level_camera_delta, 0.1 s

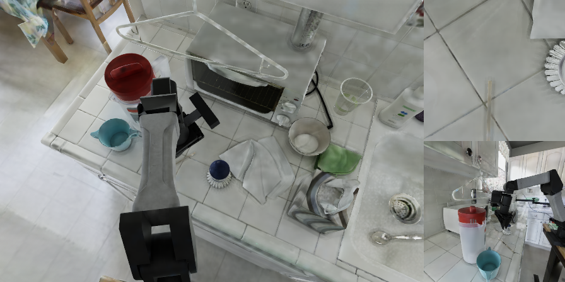R -107 693 274, 18 97 16, 56 3 -83, 21. Camera 800, -1 91 41, 100 1 0

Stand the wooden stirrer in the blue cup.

R477510498494502505501
